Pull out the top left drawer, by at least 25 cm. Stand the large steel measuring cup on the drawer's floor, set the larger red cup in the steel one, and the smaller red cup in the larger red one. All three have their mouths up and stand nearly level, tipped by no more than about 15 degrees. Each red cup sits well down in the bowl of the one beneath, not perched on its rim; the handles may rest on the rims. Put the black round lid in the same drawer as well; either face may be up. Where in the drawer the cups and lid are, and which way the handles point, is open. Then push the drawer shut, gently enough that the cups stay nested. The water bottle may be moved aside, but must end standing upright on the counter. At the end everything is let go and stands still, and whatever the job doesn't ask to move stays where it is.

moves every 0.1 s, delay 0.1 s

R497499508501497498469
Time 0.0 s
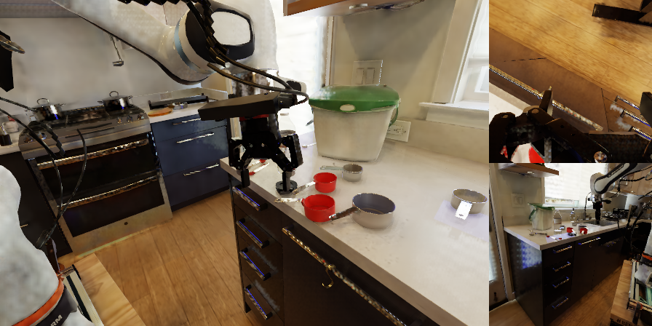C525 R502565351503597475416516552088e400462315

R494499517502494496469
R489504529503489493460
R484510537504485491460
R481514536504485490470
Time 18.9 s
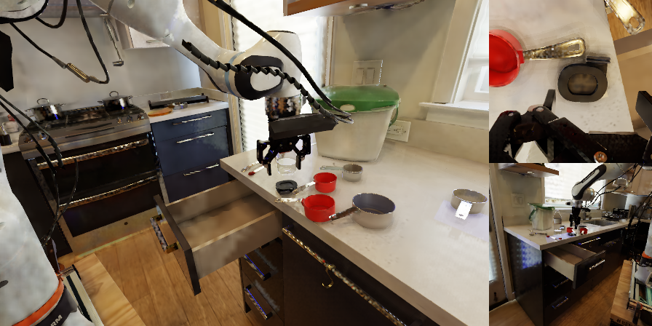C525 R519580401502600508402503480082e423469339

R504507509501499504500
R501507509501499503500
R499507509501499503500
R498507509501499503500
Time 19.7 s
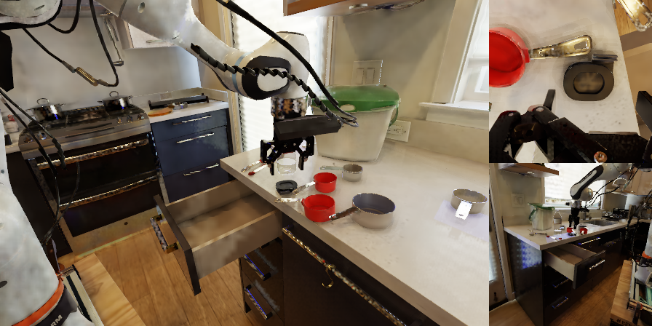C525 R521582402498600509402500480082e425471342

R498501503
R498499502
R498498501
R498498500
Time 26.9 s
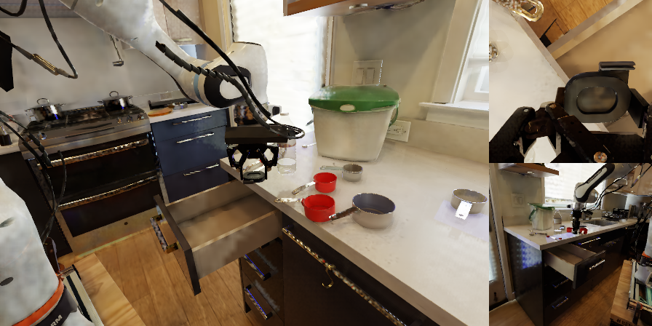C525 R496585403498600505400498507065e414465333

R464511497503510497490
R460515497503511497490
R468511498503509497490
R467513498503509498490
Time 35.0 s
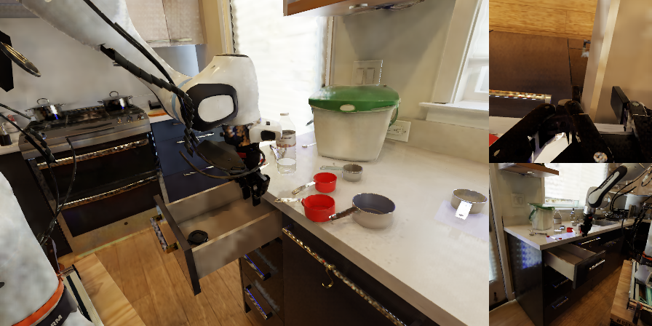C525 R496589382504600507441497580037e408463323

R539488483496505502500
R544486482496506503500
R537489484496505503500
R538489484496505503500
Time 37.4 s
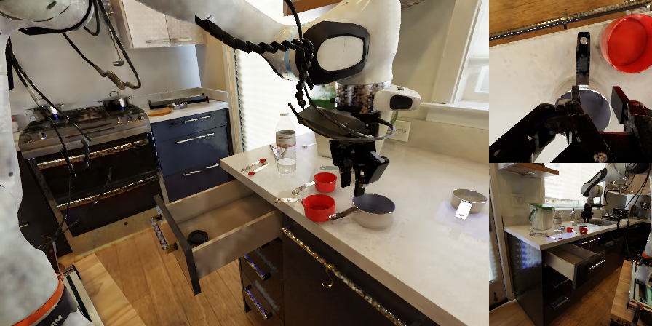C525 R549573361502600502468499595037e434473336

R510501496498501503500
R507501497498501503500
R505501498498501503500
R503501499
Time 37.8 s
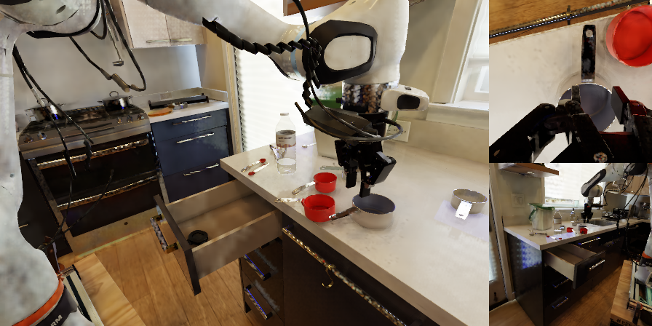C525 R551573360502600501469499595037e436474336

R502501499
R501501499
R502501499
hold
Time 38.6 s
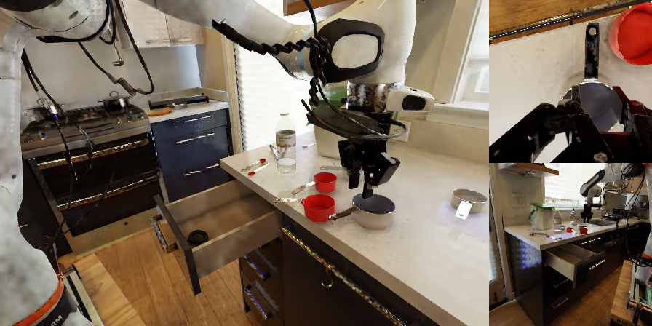C525 R552573359499600500470500595037e438476338

R498499501
R498499500
R498499500
hold
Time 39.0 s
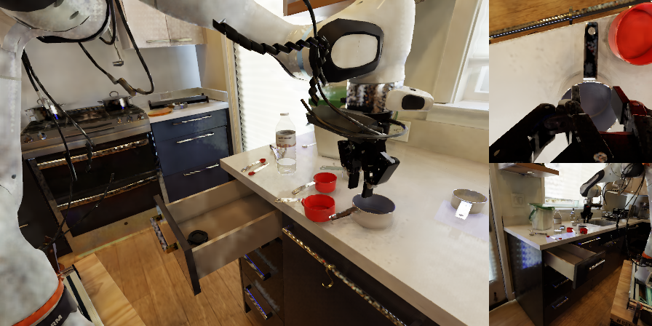C525 R552573360499600500470500595037e438476338

hold
R494507499500498499500
R489515497501496499500
R489522497501496499500
R491525497501496499500
R494523499501497498500
R497520500501497498500
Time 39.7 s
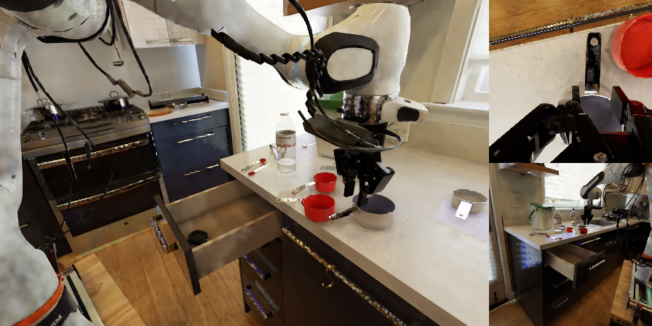C525 R550578359498600499468500595037e438476338

R499515501501497498500
R500514502501497498500
R502513502501498497500
R502514502501498497500
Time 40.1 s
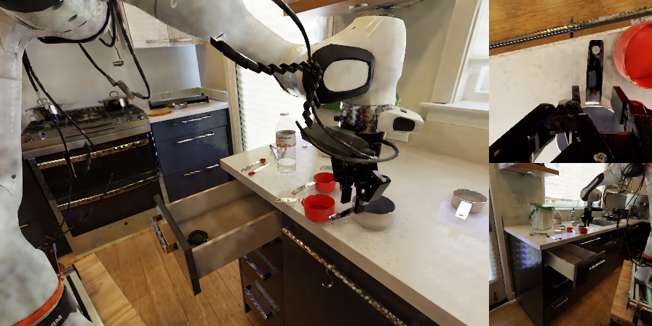C525 R549582358498600499468500595037e438476338

R502515502501498497500
R501516502501498498500
R502513502501498498500
R502510502501497498500
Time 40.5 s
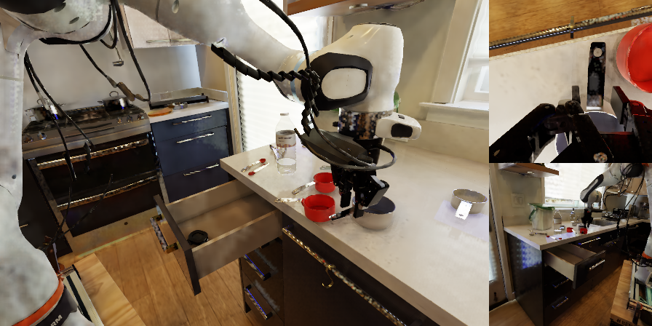C525 R548584358498600499468500595037e439477339

R503507502501497497500
R503505503502498497500
R502505503502498498500
R502505502501498498500
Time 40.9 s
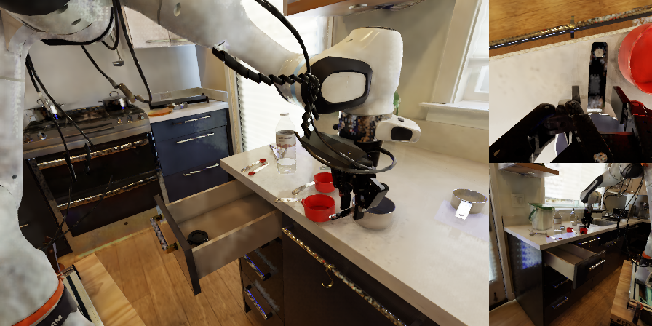C525 R549585358498600499468500595037e439477339

R501504501
R501503500
hold
R500499498
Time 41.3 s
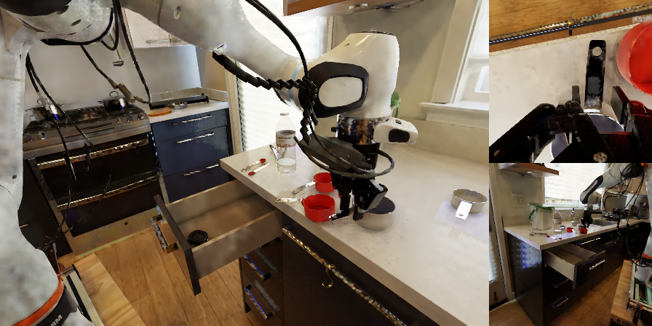C525 R549587359500600500466500594037e439477339

R500498498
R500498499
R500498500
R500498500
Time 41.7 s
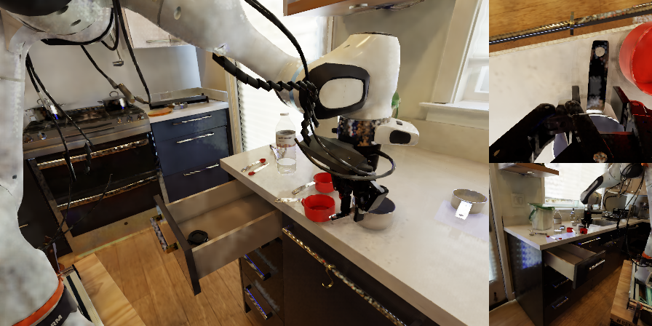C525 R549587359500600500466500594037e439477339

R500498500
R500498500
R500498499
R500498499500500500464
R500499499500500500464
R499499499500500500467
R499500499500500500478
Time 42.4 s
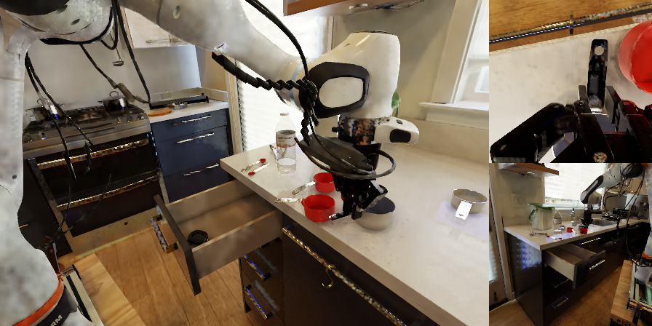C525 R549587359500600500466500594020e439477339

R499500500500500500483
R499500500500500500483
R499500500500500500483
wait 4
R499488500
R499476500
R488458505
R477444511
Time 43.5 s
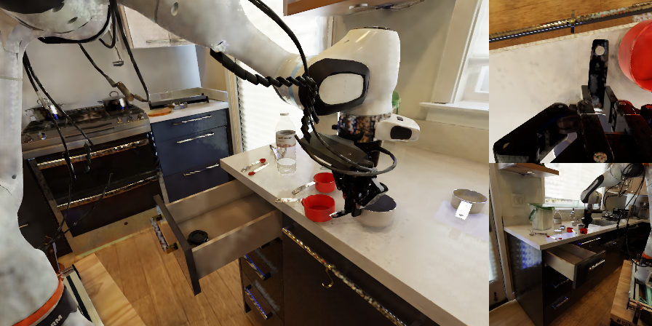C525 R549584359501600500465500594017e437476338

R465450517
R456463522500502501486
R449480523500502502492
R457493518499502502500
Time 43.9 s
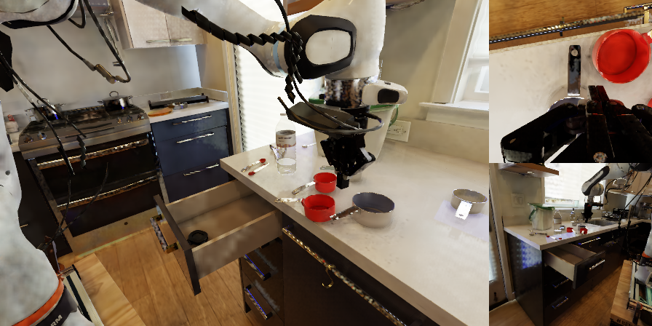C525 R542570363502600501464500593002e430470334

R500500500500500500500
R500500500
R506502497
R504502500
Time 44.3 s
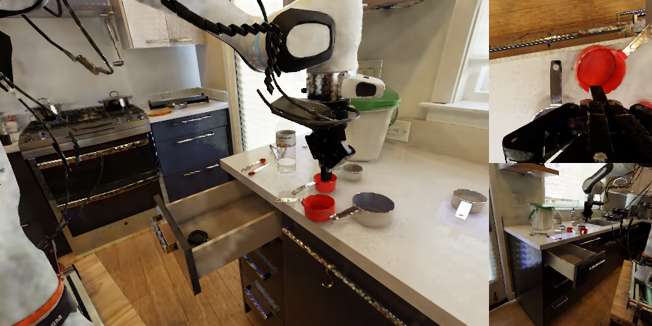C525 R536568366502600501463500593001e425468331

R504502501
R504502501
R510504499500500500536
R516507497500500501536
R526510494499500501533
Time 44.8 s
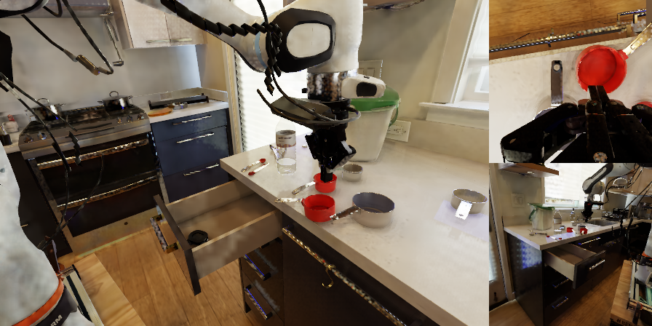C525 R536568365502600501463500593009e425468331

R534512492499500501523
R538513493500500502514
R533512496
R529511498
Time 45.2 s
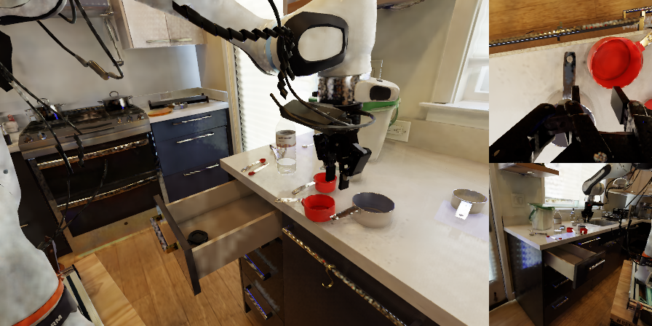C525 R542570362502600500463501593037e429470333

R525509499
R521507500
R519506500
R517506500
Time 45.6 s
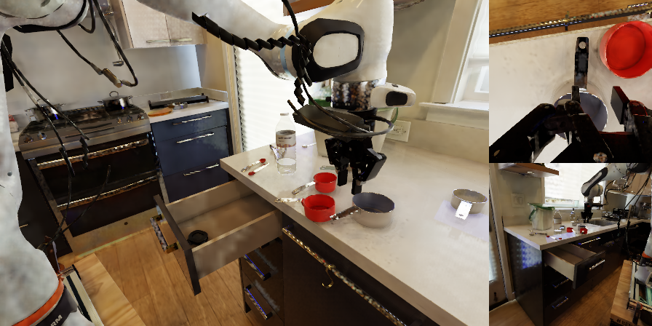C525 R548572361502600500463501593037e433473335

R516506500500500503500
R516506500500500503500
R514505501500500503500
R512505502500500503500
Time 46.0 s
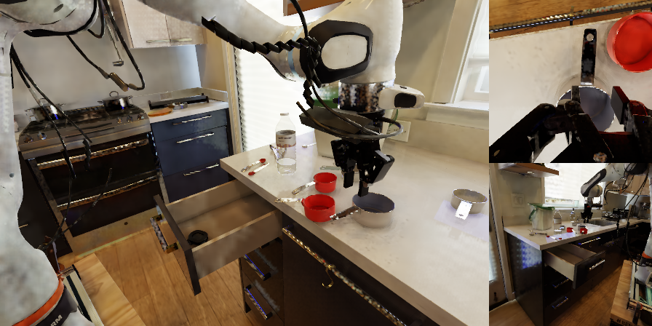C525 R551573360502600500463501593037e436474336

R509504503500500503500
R507503503500500503500
R506503503
R505503503
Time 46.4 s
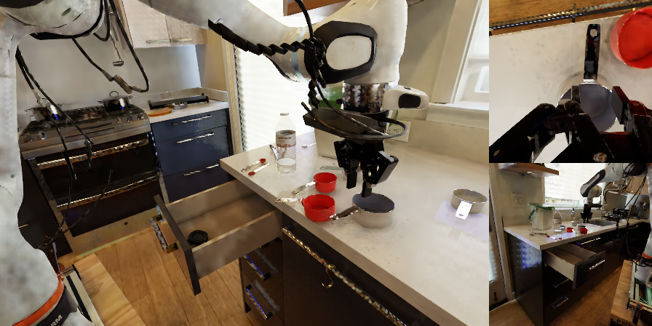C525 R552573360502600499463501593037e437475337

R505503502
R505502501
R503501501
hold
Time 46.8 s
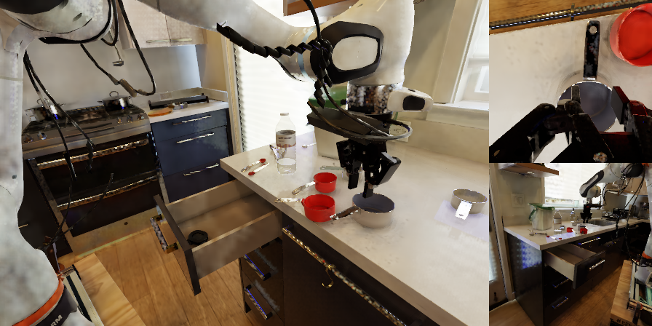C525 R553574361500600499463500593037e439477338

hold
R498499500
R498499500
R498499500
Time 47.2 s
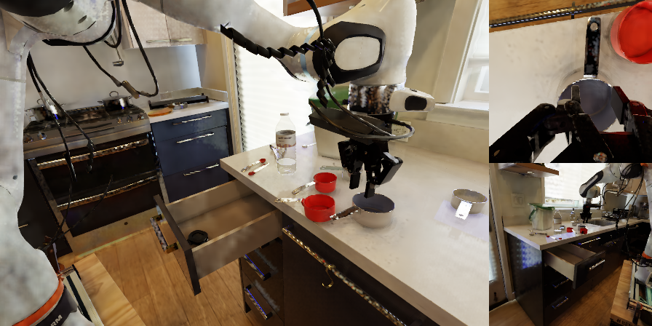C525 R554574361499600499463500593037e440477339

R498499500
R498499500
R498499500
R497499500
R493507498
R489515496
R489522496
R492525497
R495523499
R498521500
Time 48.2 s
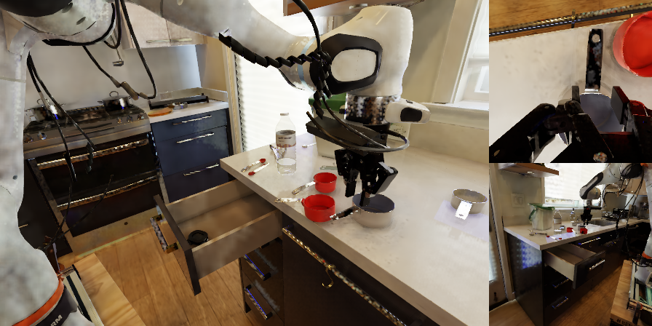C525 R551579359497600499463500593037e440477339

R500516501
R501514501
R502514501
R503515502
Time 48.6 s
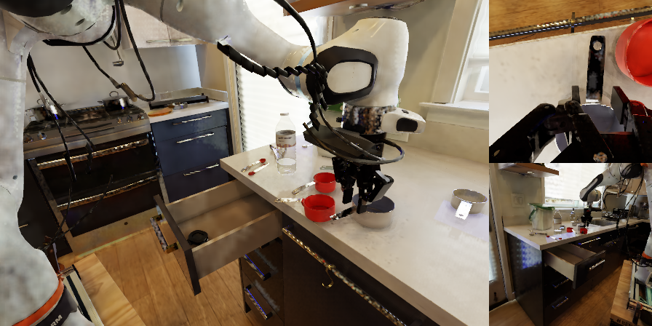C525 R550582359497600499463500593037e440477339

R503516502
R503516502
R503514502
R503510502
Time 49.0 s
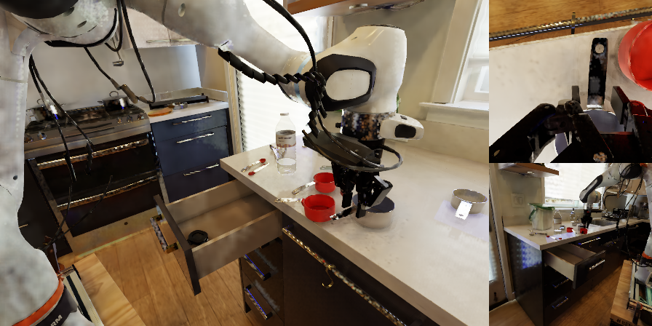C525 R550585359497600499463500593037e440478339

R503508502
R503506503
R503506503
R503506503
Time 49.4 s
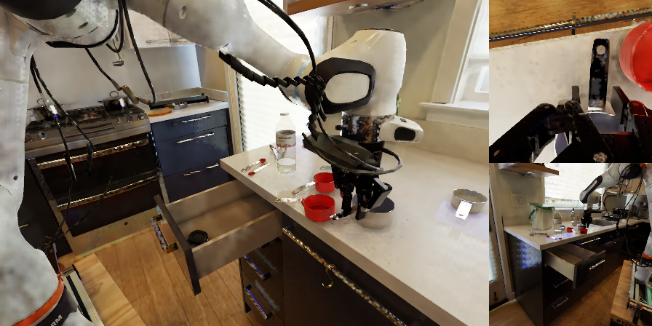C525 R550586359498600499463500593037e440478339

R502505502
R501504502
R501502501
hold
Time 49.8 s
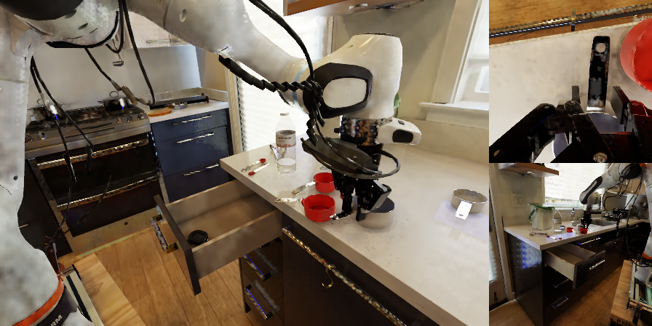C525 R550588360499600499463501593037e440478340

hold
hold
hold
R501499499501500500464
R501499499501500500464
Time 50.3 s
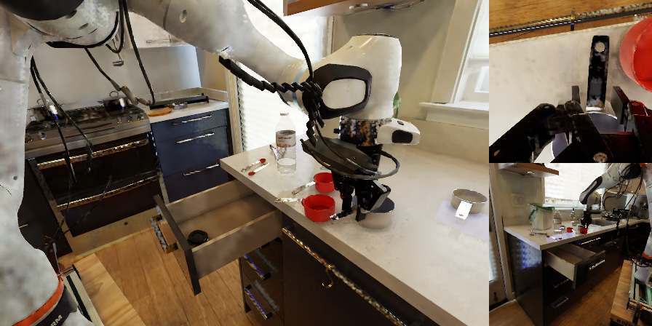C525 R550588360500600499463500593035e440478340

R501499499500500500467
R500499499500500500477
R500499500500500500483
R500499500500500500483
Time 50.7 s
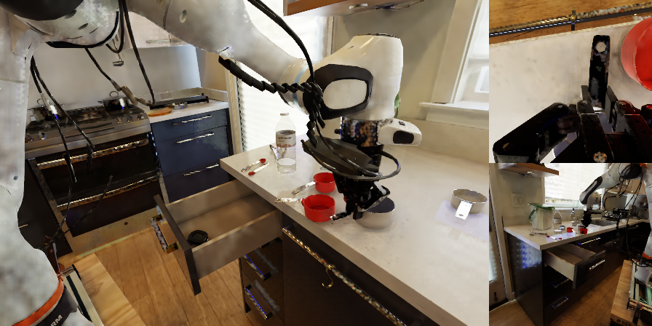C525 R551588359500600500463500593018e440478339

R500499500500500500483
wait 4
R500487500
R500475500
R489457505
R477442509
R463448514
R453459518
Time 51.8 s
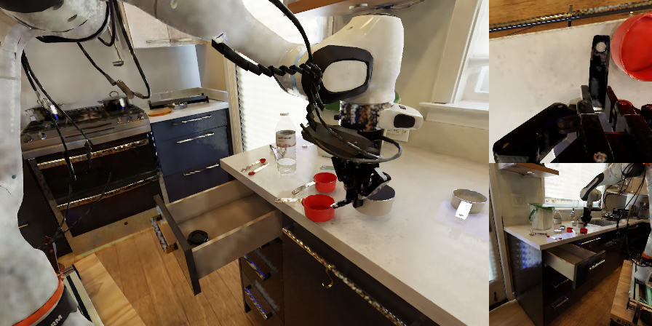C525 R550578361501600501462499592018e437475338

R445475520498502502490
R452489514498503502490
R451495512498503502490
R451497511498503501490
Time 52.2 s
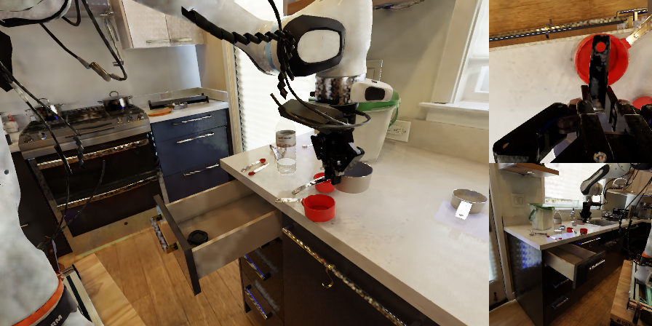C525 R539570368500600501461499592018e428470334

R448497513498503501490
R457497511
R456498512
R456500512499503499490
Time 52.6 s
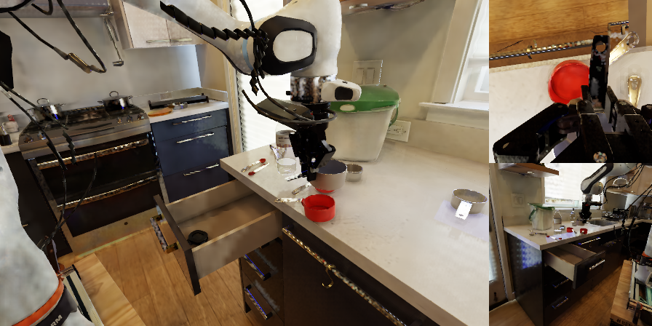C525 R527569373498600500462499592018e421467331

R452501514499503498490
R460501511500503498490
R459502512500503498490
R458503512500503499490
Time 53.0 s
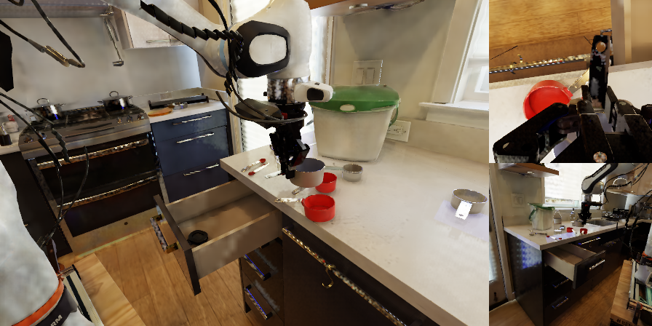C525 R516570379498600500462499592018e415464328

R454505514499503499490
R462504511499503499490
R461505512499503498490
R460507512500503498490
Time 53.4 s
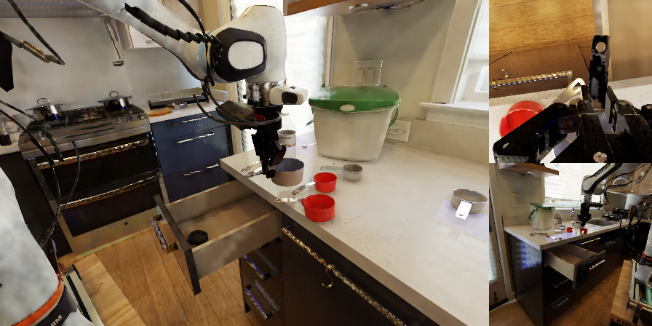C525 R505572384498600500462499593018e410463325

R456509514500503498490
R463507510
R463509510
R463510511500503498490
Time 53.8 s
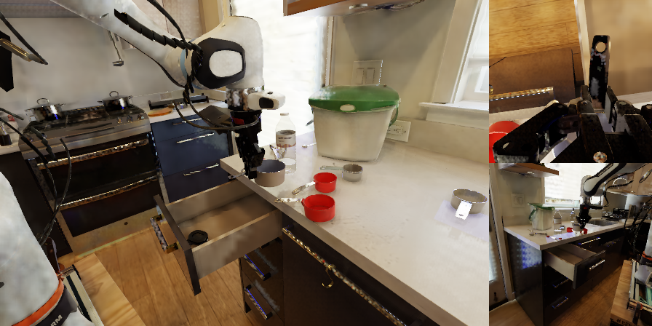C525 R494574389498600500462499593018e406462322

R459513513500503499490
R466510510
R465513511
R465515512500503498490
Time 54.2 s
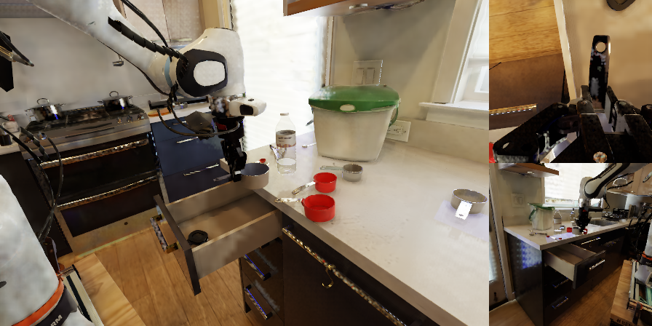C525 R483578394498600500462499593018e403462321

R461518514500503498490
R467515511500503499490
R468518510500503499490
R469521510500503499490
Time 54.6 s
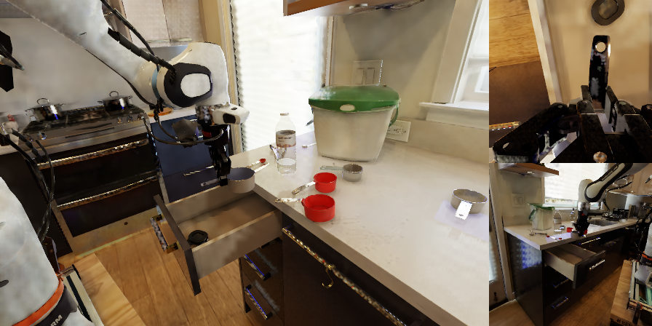C525 R473583399499600500462500593018e402462322

R466525512500503499490
R472522510500503500490
R474527510500503500490
R477533511500504500490
